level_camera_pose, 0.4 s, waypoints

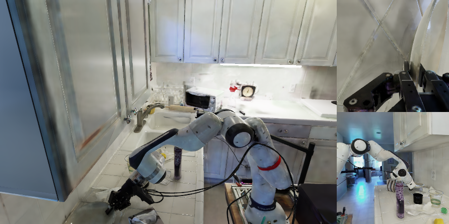R -271 775 721, -66 58 -48, -48 -81 -34, 9. Camera 820, 0 37 93, 100 0 0
R432694430434558452452419466009

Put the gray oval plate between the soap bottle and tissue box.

R437684431433557452454418467000
